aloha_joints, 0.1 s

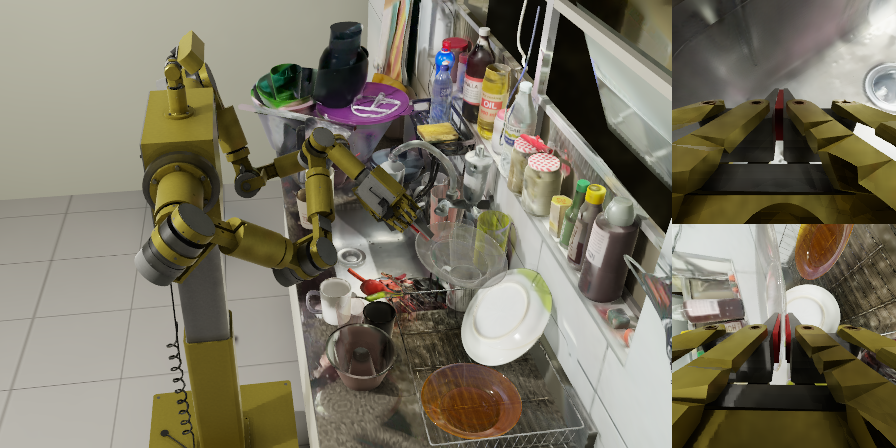R joints -42 110 -160 85 -25 -132 -6, 573 -242 461, 66 -53 -53, -41 33 -85, 4. L joints -108 -111 89 -89 8 76 35, 622 316 101, 51 -21 -83, -53 -84 -12, 0. Camera 160 -1614 1462, 11 82 -56, 99 -14 0
[-1.886, -1.930, 1.545, -1.555, 0.137, 1.320, 0.620, 0.00, -0.725, 1.913, -2.787, 1.491, -0.434, -2.303, -0.097, 0.05]

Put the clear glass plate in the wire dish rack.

[-1.886, -1.930, 1.545, -1.555, 0.137, 1.320, 0.620, 0.00, -0.726, 1.913, -2.788, 1.490, -0.431, -2.302, -0.100, 0.00]
